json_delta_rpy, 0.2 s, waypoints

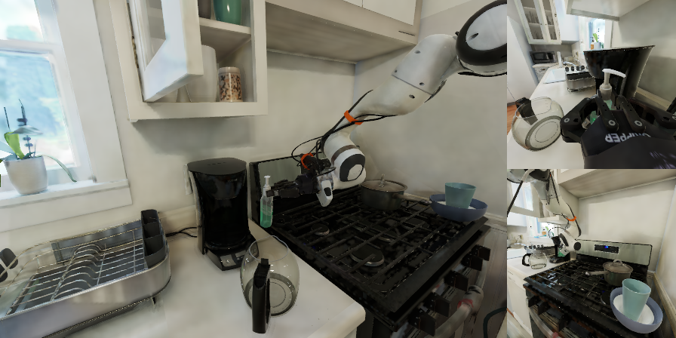R 615 295 212, 36 93 -13, 93 -36 -1, 26. Camera 50 669 453, 85 -48 -22, -50 -87 -4

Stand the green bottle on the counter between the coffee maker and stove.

{"arm": {"position": {"x": -8.8, "y": 4.7, "z": -47.3}, "rotation": {"roll": 0.2, "pitch": -0.8, "yaw": -1.2}, "grip": 0.00}}
